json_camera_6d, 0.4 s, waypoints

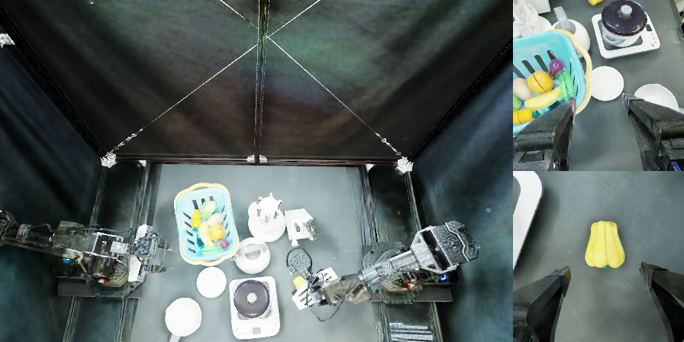R 162 377 1124, -16 24 96, 82 -51 26, 69. L -248 256 1008, 74 33 58, -5 90 -44, 49. Camera 1249, 2 -44 -90
{"right": {"position": [0.162, 0.377, 1.124], "rotation": [-0.553, -0.826, 0.110, 0.817, -0.512, 0.264], "gripper": 0.069}, "left": {"position": [-0.248, 0.256, 1.008], "rotation": [0.666, -0.294, -0.686, -0.055, 0.897, -0.438], "gripper": 0.049}}

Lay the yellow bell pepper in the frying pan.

{"right": {"position": [0.159, 0.393, 1.173], "rotation": [-0.551, -0.827, 0.112, 0.819, -0.510, 0.264], "gripper": 0.069}, "left": {"position": [-0.248, 0.256, 1.008], "rotation": [0.665, -0.295, -0.686, -0.053, 0.897, -0.438], "gripper": 0.050}}
